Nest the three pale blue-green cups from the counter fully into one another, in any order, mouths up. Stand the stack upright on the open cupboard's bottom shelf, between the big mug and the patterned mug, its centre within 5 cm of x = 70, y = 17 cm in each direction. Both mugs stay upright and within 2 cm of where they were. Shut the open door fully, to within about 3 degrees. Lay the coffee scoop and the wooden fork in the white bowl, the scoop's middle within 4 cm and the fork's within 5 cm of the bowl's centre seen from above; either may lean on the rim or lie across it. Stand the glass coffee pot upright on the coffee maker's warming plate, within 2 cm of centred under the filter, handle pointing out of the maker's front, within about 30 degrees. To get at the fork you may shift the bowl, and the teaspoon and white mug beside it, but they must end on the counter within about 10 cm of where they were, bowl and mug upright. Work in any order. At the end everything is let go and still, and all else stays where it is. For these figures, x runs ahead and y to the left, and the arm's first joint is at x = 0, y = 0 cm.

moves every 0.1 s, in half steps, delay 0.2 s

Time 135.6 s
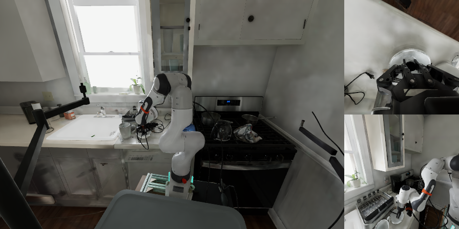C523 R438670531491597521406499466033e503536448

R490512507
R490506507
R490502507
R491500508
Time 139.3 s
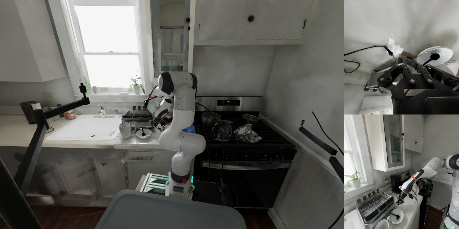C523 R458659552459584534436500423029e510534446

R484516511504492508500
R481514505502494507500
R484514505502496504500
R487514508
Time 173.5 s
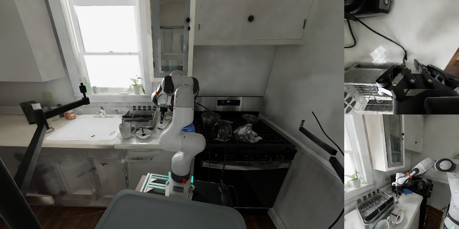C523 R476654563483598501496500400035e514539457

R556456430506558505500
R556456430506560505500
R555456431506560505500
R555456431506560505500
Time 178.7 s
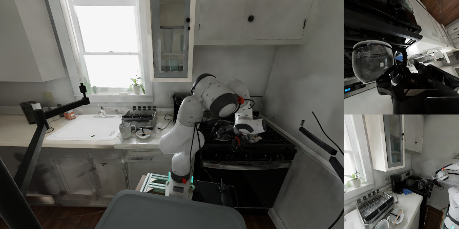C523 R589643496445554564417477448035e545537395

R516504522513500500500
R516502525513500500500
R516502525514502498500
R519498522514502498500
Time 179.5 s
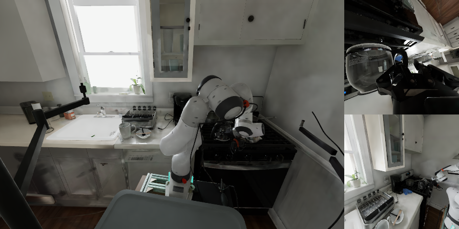C523 R587647497441550564420476445035e551539396

R523492515509504494500
R520492513508504496500
R514494511507504498500
R508496506
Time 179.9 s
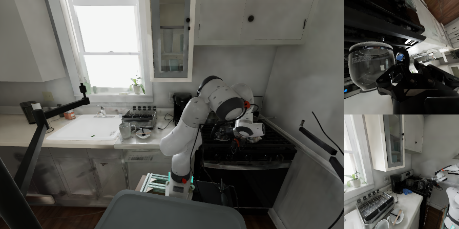C523 R589646498443550565419478445035e552540395

R502498504
hold
hold
hold
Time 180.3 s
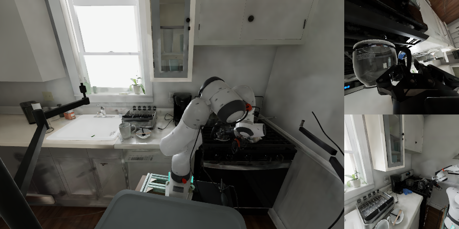C523 R591645499444548568418480446035e553541394

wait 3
R498504499
hold
R498504499
R484512508
R471520518
R461528528
R460530533
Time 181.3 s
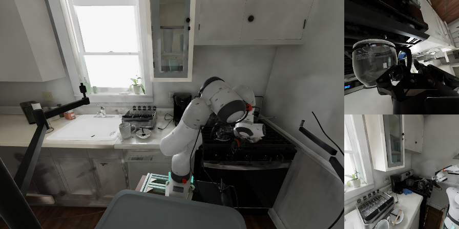C523 R590646500444548568418480446035e553541394

R463528535
R469524534
R480516523
R492508511
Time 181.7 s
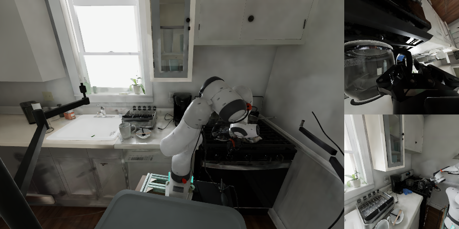C523 R584650505444549567418480446035e555541396

hold
R504500501
R503500500502502501464
R502498501502502501464
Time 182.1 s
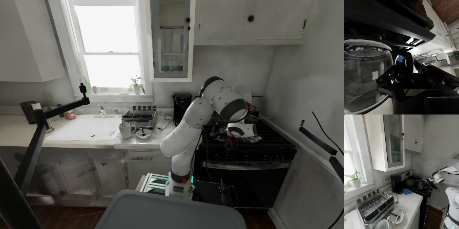C523 R582652507444550566418480446035e555541397

R502498501502502501468
R500498500502502501476
R500476500504502498476
R500454500506502495476
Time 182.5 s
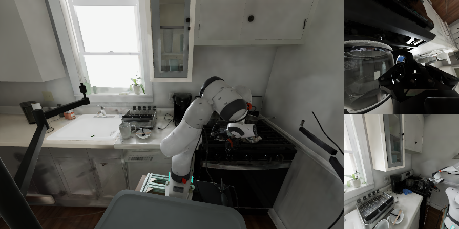C523 R582652507444550567418480446024e555541397

R497430500509500492490e450484467
R492414501508498489490e441484462
R468414509507490490490
R442416516506482492490
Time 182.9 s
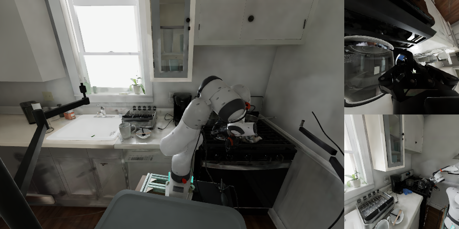C523 R583647507447549569417484447023e552540395

R417438523504476498490
R402458523502470501490
R394474520499468502490
R393480519499468502490
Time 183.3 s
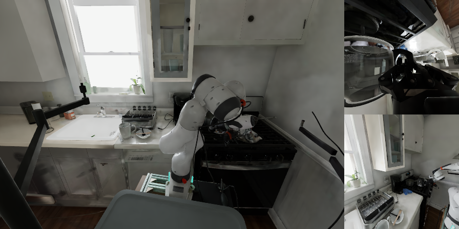C523 R576637511445550567420491441023e546538392

R393482522499466502490
R393482524498466503490
R393484524498466503490e520504513
R395488526499466502490e521504519
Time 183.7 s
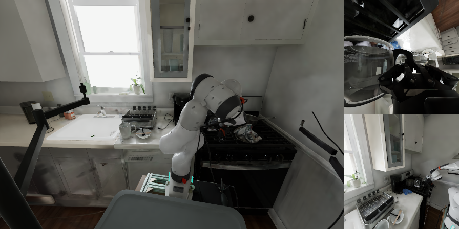C523 R562636515436549559429491431023e546538394

R396490524499466502490
R396492524499468502490
R399496524497468500490
R402498526497470500490
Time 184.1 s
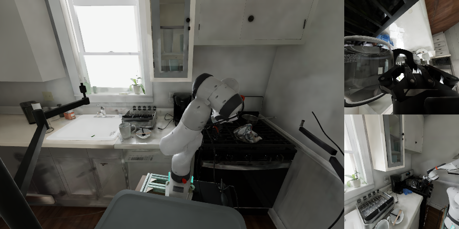C523 R547635520428549549440491421022e549538398

R405504529497472500490
R409508534497472500490
R414510540499474502490
R417512543500474500490
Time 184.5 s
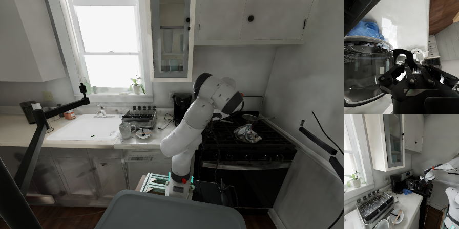C523 R532636524422549538451490413022e551537404

R419514544498474499490
R420514545500474497490
R425510543500474497490e484496591
R433506539501476498490e491500578
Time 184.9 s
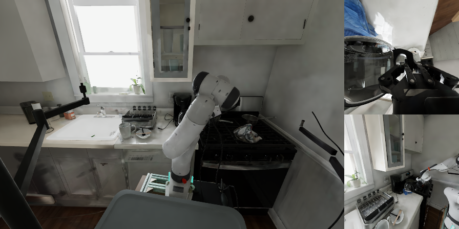C523 R518639530418549529462490408022e552537415

R443500535502480501490
R456496532502484501490
R468492529503488502490
R475488526504490501490
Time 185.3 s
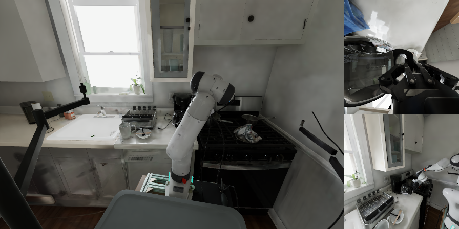C523 R506643534415550518473488404022e551537427

R479486524504492501490
R482486524504492501490
R483486525504492501490
R483484525504492501490
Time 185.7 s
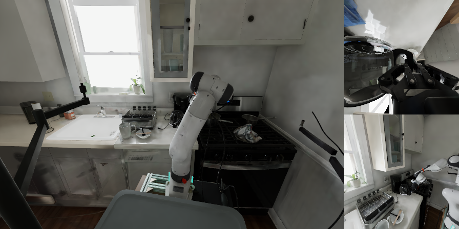C523 R502644536415550515476488404022e551538431

R482484524503492502490
R486484522503494502490
R493482520503494502490
R498482516503496502490
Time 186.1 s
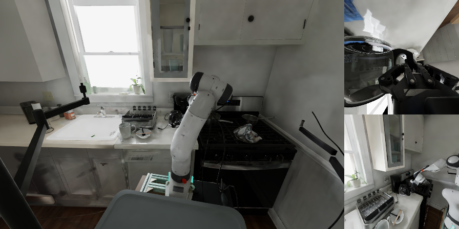C523 R499645537415550513478488403022e551538433

R501480516
R502480514
R502480514
R500482513
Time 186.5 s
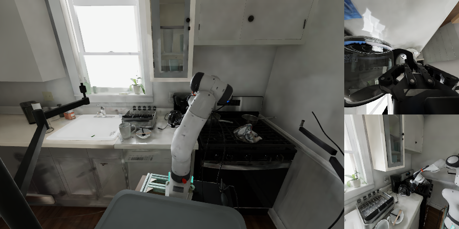C523 R499645538414550513478488403022e552539434

R500486507
R497492500
R497496498
R496498495
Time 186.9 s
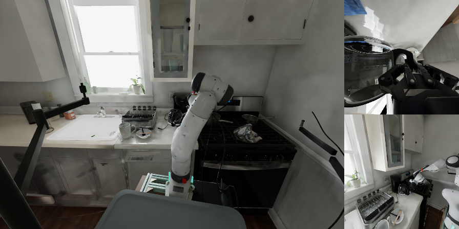C523 R499643540414549513479490403022e553539434

R496498495
R498498496
hold
hold
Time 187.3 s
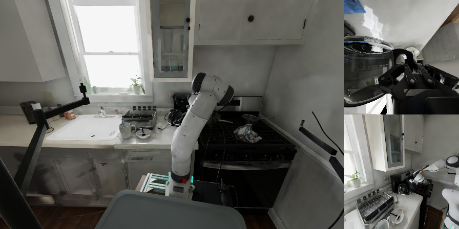C523 R499643539414549513480490403022e554540434

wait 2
R505502526
R508502552
R512504580501502498490
R512504597
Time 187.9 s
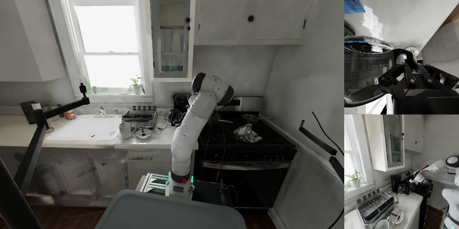C523 R499643540414549512480489403022e554540435

R510504593
R517506596502506504490e562562554
R528506599502506504490e562568554
R525504579502506504490
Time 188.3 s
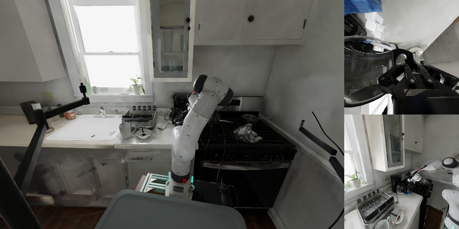C523 R501643551415551512480489403022e558545442

R533502583504504505490
R537500586505504504490
R543498588
R546492588
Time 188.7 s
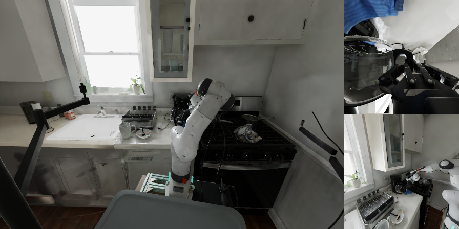C523 R506644561415550513478488403022e564552448

R544490581
R539488575e524556544
R527486561e519546535
R518486556
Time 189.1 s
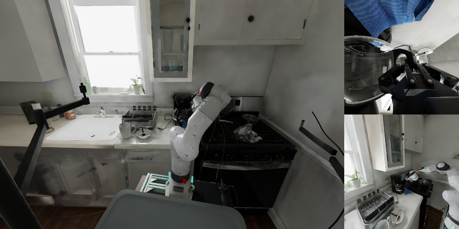C523 R513646571415550514477488403022e568558453

R511486551
R508484549
R504482544
R502480534
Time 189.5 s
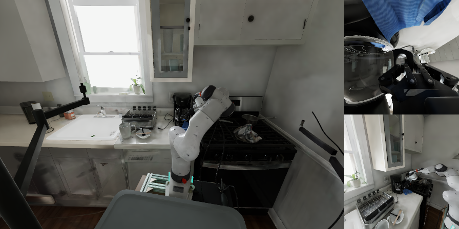C523 R517647576414550514477488404022e570564457

R498478526
R497478520
R497478518
R498484516
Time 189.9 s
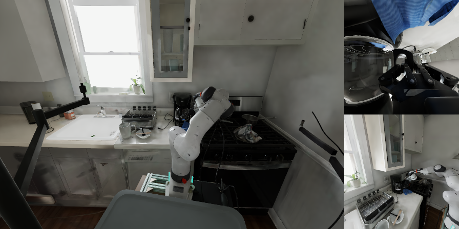C523 R518647579414549514477487404022e571567459

R496490515
R496494515
R496500512
R499504512
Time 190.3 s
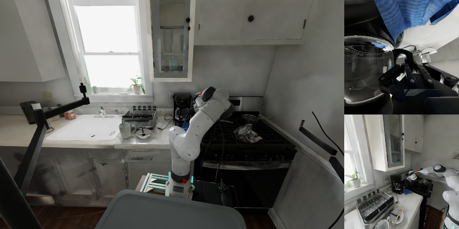C523 R518647580414549514477488403022e571567459

R499504512
R499504512
R499504512
R497504510
R497504510
R497504510
R497502510
R498500509
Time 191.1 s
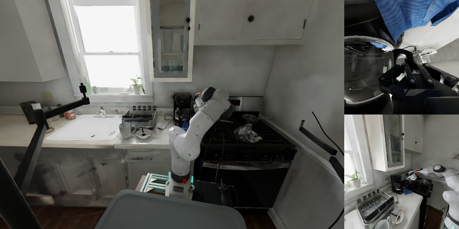C523 R517648580414549514478488403023e571567460

R501498506
R502498504
hold
hold
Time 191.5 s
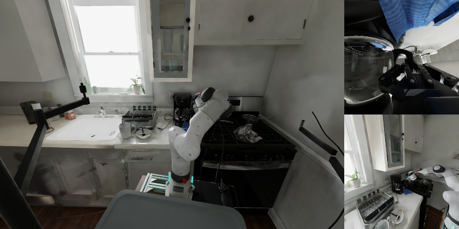C523 R517648581414549514478489403023e570568461

R502498501500500500514
R500498500500500500513
R500498500500500500513
R500500497500500500506
